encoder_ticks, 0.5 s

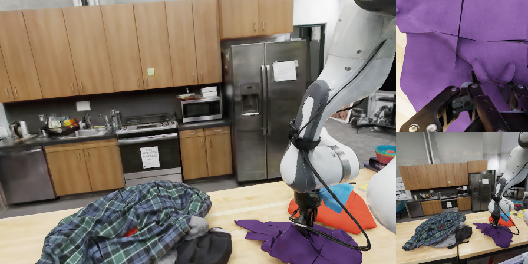R joints -8 -1 8 -169 2 168 -35, 318 -3 66, -3 1 -100, -54 84 2, 30. Camera -207 437 594, 94 -23 -26, -27 -96 -9
1955,2036,2134,125,2070,3959,1646,30

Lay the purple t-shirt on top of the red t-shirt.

1896,1706,2132,154,2113,3622,1531,0
